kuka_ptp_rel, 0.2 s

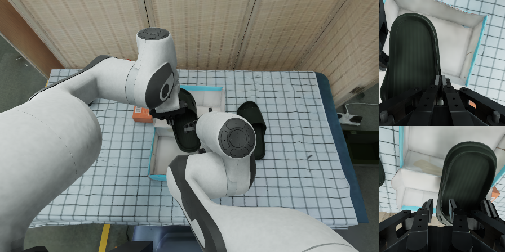R joints -14 -10 38 -152 20 173 130, 495 -73 229, 46 14 -88, -20 98 5, 26. L joints -12 16 -9 -111 -4 116 106, 518 27 207, -20 -3 -98, -16 99 0, 3. Camera 230 -35 861, 38 0 -93, -2 -100 -1

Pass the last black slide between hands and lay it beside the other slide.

R: PTP_REL {A1 -0.29, A2 0.29, A3 0.14, A4 0.22, A5 -0.66, A6 -0.09, A7 0.45}
R: GRIP(26.2)
L: PTP_REL {A1 -0.03, A2 -0.24, A3 0.04, A4 -0.29, A5 0.14, A6 0.16, A7 -0.15}
L: GRIP(0.2)
